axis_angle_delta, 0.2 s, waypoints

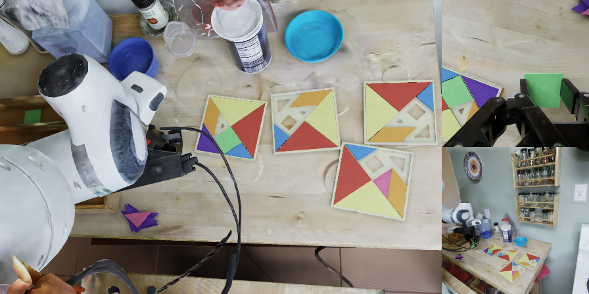R 357 111 72, -4 -1 -100, -24 97 0, 41. Camera 144 -205 856, 28 24 -93, 7 -97 -23

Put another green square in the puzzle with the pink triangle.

position: -0.2 -4.2 0.2; rotation: 0.04 -0.41 0.91 5.4; gripper: 3.1
